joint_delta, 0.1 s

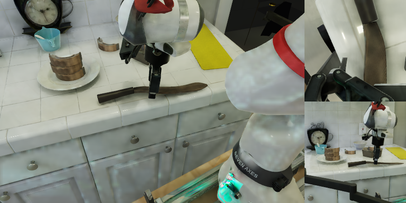R joints -29 -15 44 -163 33 152 106, 360 78 231, 4 11 -99, 85 -52 -2, 88. Camera -130 374 714, 62 -38 -69, -51 -86 1

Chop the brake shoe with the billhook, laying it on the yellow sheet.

R500499500500500500500501
